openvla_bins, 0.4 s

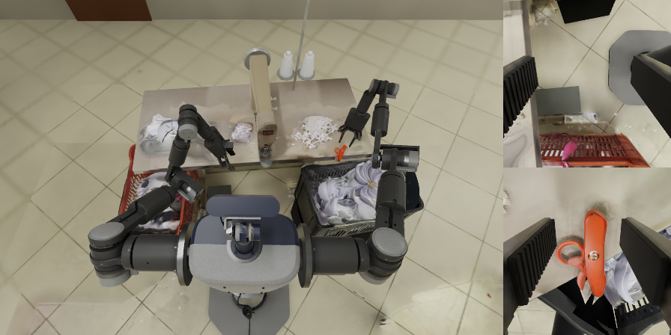R 471 -127 1399, -8 62 78, 86 44 -25, 47. L -79 -24 1159, 37 46 81, 2 87 -50, 65. Camera 1200, -1 -49 -87

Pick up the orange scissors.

123 136 138 128 127 127 119 128 128 128 128 128 128 225
